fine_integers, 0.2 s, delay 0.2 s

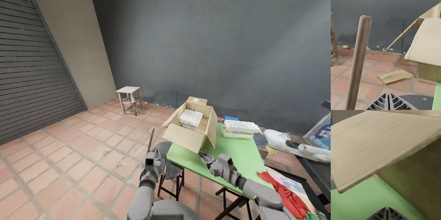R 455 -213 72, 81 49 -31, 52 -85 0, 0. L 448 83 119, 95 -6 -31, -6 -100 0, 0. Base. Camera 44 23 664, 86 0 -51, 0 -100 0
45462,-21337,7216,-22250,-6210,-16202,0,44810,8254,11929,25157,-741,18236,0,0,0,0

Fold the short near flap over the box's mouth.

48018,-18264,12843,-22259,-6138,-16228,0,44811,8253,11938,25147,-718,18233,0,0,0,7
